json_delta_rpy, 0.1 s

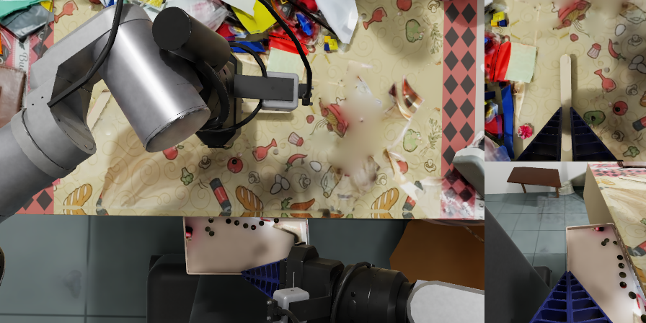R 116 -31 -4, 1 85 -53, 100 -1 0, 2. L 368 -17 28, -1 -37 -93, -100 2 0, 13. Camera 302 -2 715, -2 -3 -100, 1 -100 3

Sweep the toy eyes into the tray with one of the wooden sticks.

{"right": {"grip": 0.00}, "left": {"position": {"x": -0.8, "y": -0.2, "z": 0.0}, "grip": 0.00}}
